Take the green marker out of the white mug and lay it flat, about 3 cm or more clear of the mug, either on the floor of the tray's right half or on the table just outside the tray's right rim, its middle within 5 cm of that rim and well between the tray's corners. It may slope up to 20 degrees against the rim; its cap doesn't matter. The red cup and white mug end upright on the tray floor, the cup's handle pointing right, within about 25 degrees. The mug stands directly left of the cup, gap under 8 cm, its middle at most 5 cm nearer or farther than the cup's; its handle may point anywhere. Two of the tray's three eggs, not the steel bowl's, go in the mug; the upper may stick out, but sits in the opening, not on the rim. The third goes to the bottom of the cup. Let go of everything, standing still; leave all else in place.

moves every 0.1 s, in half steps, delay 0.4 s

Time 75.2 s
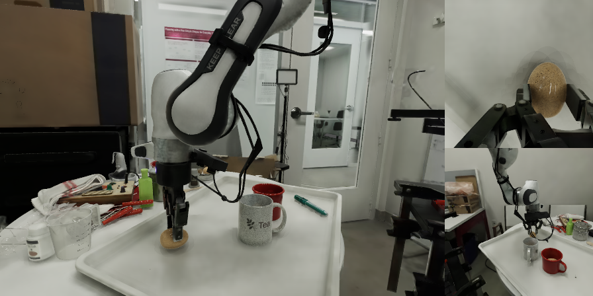C510 R473574372501600499543499410043e557430349

R584370522500520500490
R634364528499530502490
R668368529497536501490
R688378527497540503490
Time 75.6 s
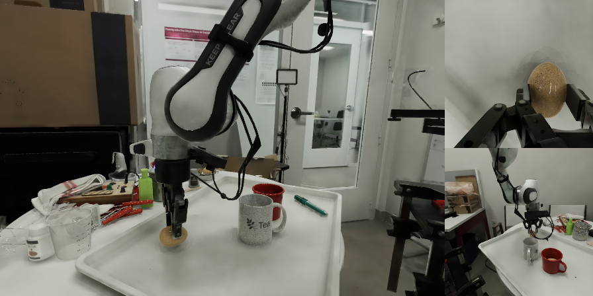C510 R473571373501600500543499410043e559428349

R693388525498542506490
R683414518498540506490
R668434514499538508490
R620476505501530509490
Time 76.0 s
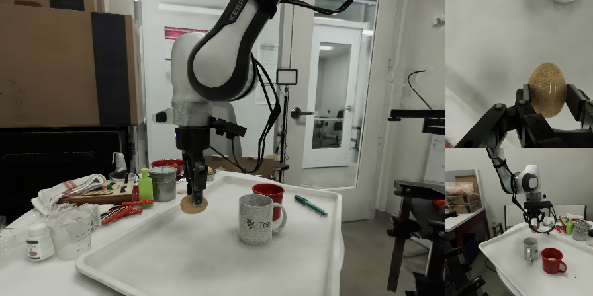C510 R487554379503600501533499406043e568411349

R575510497501522509490
R536518491501514509490
R510514491501510509490
R496504498501508509490
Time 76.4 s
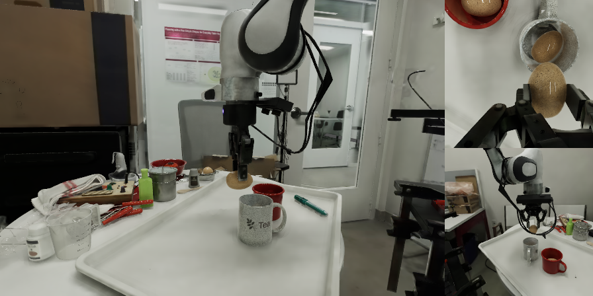C510 R512543384505600499517498401043e582395347

R491500501501508509490
R490500502501508509490
R490500502501508509490
R493500501501506507490
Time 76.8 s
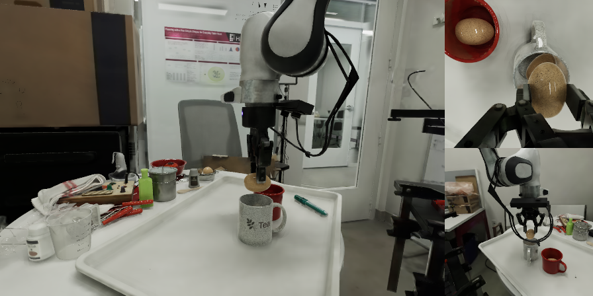C510 R520545384504600499512498401043e585393347

hold
hold
hold
hold
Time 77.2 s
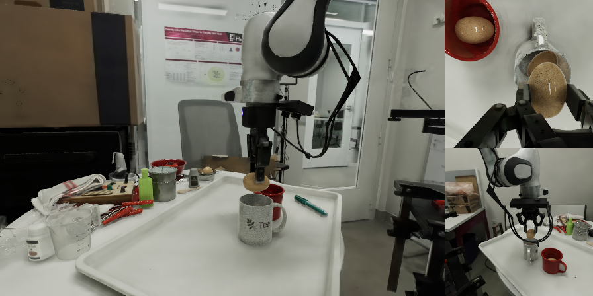C510 R519545384502600499510499401043e585393347

hold
hold
R495518502
R490536504
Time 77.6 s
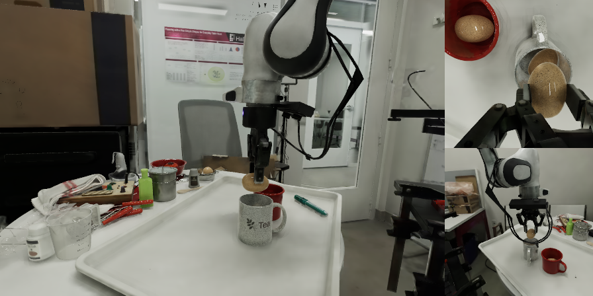C510 R519545384500600500509500400043e585393347

R490554502
R490570502
R496574500
R498572499
R497552503
R493532506
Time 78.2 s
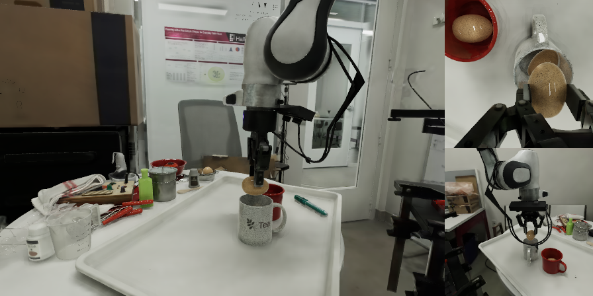C510 R519548383500600500509500400043e584394348

R488518508
R486508507
R488508508
R489508506
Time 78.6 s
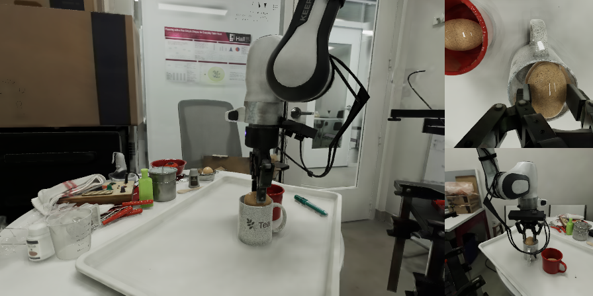C510 R521556382500600499509499400043e580399350

R491508505
R495508502
R499506502
hold
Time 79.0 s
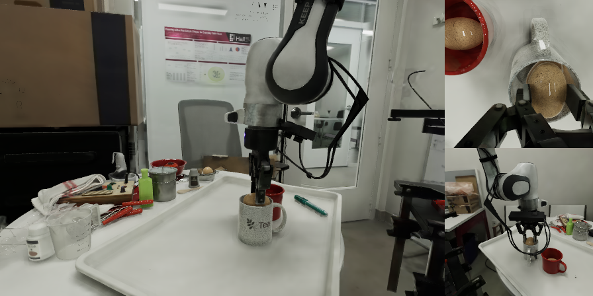C510 R520557383500600500509500400043e579399351

hold
hold
hold
R503498499
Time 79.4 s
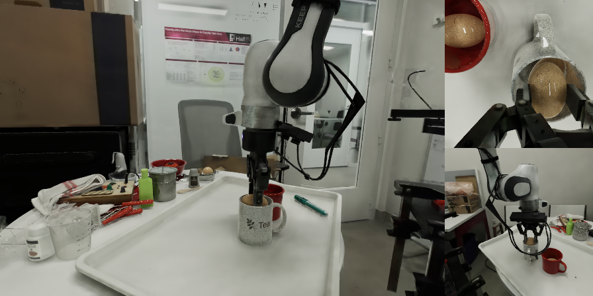C510 R519558383500600500509500400043e578400351

R503498499
R503498499
R503498499
R503498499
R503498499
R503498499
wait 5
R500496500500500500514
R500496500500500500506
R500496500500500500506
hold
hold
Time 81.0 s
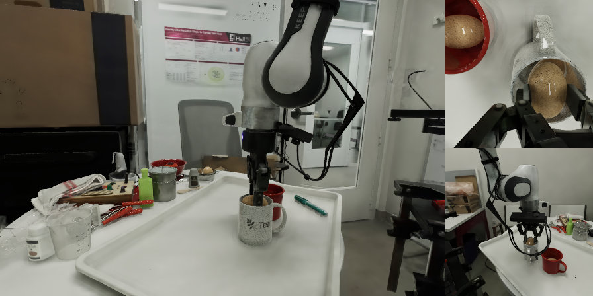C510 R519558383500600499509499400043e578401351

hold
hold
hold
hold
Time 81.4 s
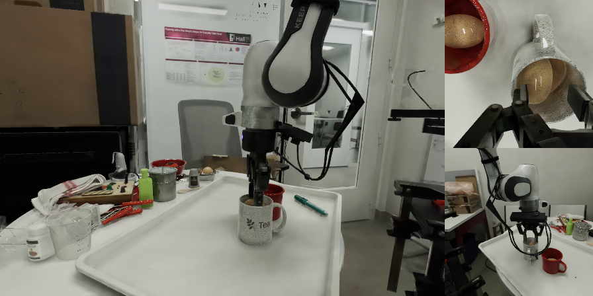C510 R519558383500600499509499400049e578401351

hold
R505472498
R508442497
R505392498500500500539
R503354499500500500539
R505338498500500500535
R510338496502498501527
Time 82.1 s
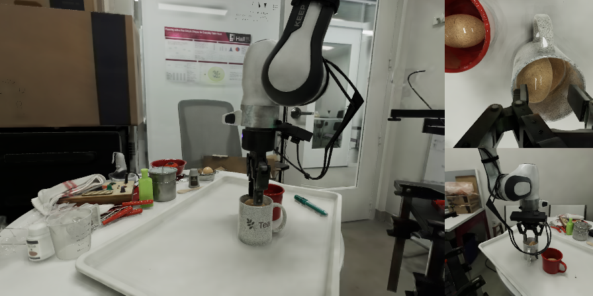C510 R519557383500600499509499400049e579399351

R516374494502498501518
R518410493502498501509
R516454494
R512486496
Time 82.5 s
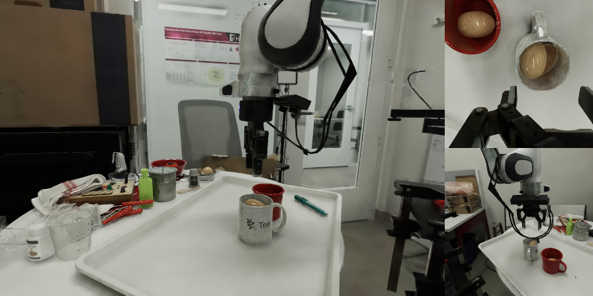C510 R517538384501600499508498400074e588390346

R510502498
R506508500
R504508502
R501506503
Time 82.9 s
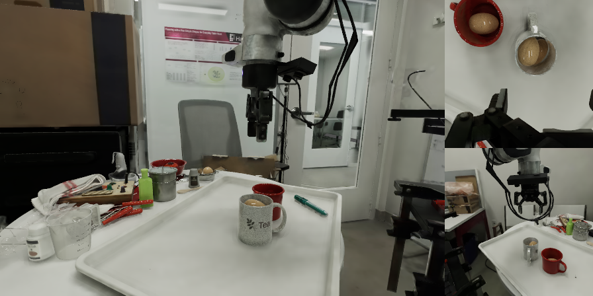C510 R518523383500600498508498400088e598383341

R499504502
R498504504
R498504504
R498502506
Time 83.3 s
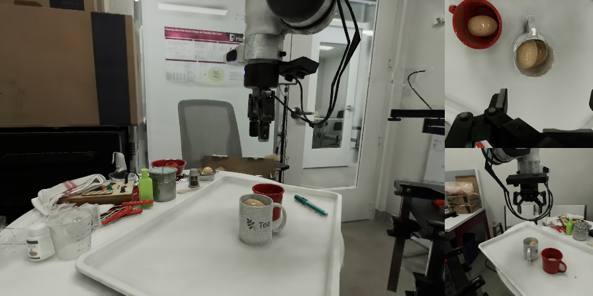C510 R519523383500600498508498400088e599383340

R498502506
R497502503
R497502503
hold
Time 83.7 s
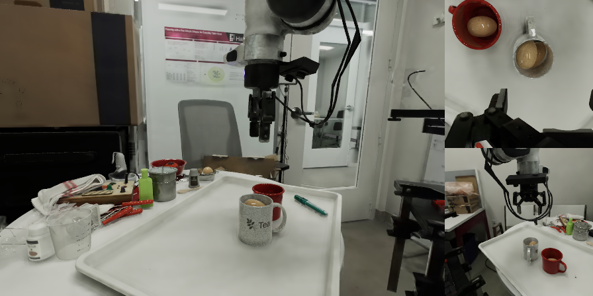C510 R520523383501600498509498400088e599383340

hold
hold
hold
hold
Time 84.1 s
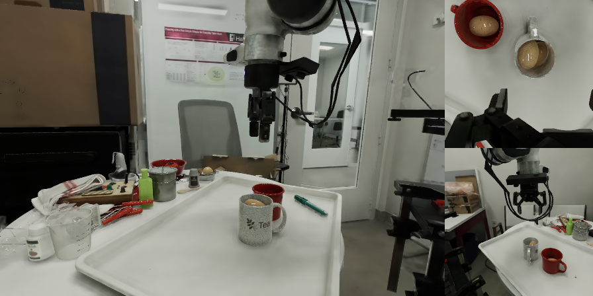C510 R519523383500600499510499400088e599383340

hold
hold
hold
hold
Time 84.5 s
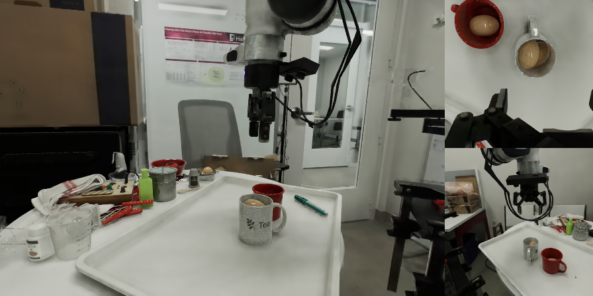C510 R519523383500600499510499400088e599383340

hold
hold
hold
hold
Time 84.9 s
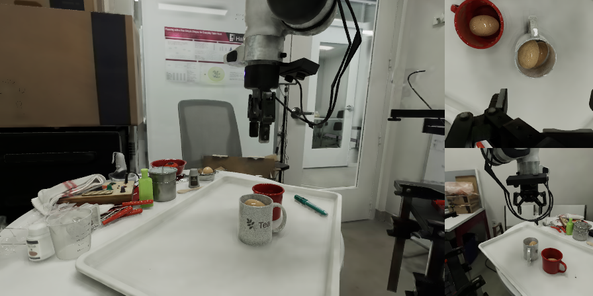C510 R519524383500600499510499400088e599383340

hold
hold
hold
hold
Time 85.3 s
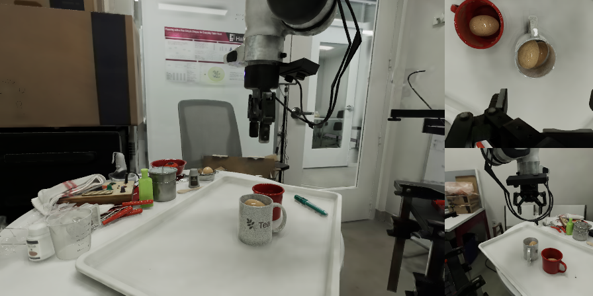C510 R519524383500600499510499400088e599383340

done
